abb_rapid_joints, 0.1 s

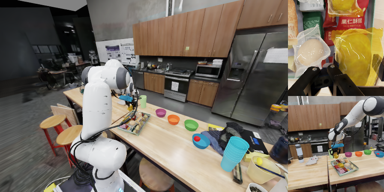R joints 14 17 13 -113 -5 130 26, 543 266 124, -2 0 -100, -6 100 0, 55. Camera -127 -335 701, 75 49 -44, 52 -85 -5
MoveAbsJ [13.6,17.1,13.1,-112.8,-5.5,129.8,26.1], vmax, fine, tool0;
g_MoveTo 55.0;

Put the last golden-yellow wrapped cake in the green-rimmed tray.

MoveAbsJ [12.5,19.2,12.8,-115.9,-6.5,136.0,22.1], vmax, fine, tool0;
g_MoveTo 15.3;
